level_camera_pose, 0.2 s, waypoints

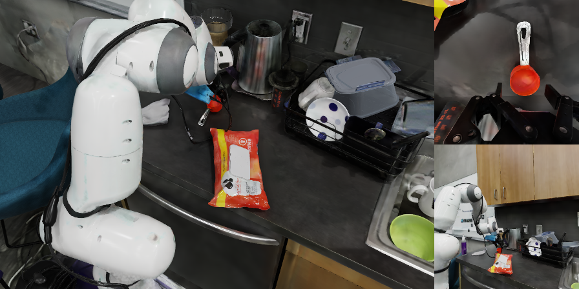R -11 831 979, 18 95 23, -81 1 59, 77. Camera 1014, 0 74 68, 100 0 0
R497708495518595523419501559077

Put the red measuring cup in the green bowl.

R497713495515595525417499556076
